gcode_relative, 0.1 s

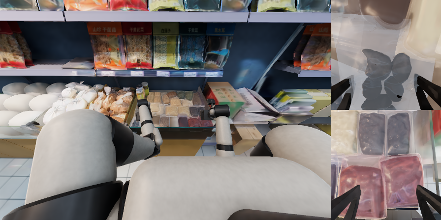R 511 -242 122, 58 -1 -82, -1 -100 0, 75. L 567 234 20, 30 8 -95, 27 -96 1, 80. Base. Camera 65 61 644, 70 0 -72, 0 -100 0

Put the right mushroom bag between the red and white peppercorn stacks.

T1 G91 G1 X0.0 Y0.0 Z0.0 A0.0 B0.0 C0.0 S74.6
T2 G91 G1 X-0.4 Y-0.2 Z-1.7 A0.1 B0.3 C0.1 S79.8
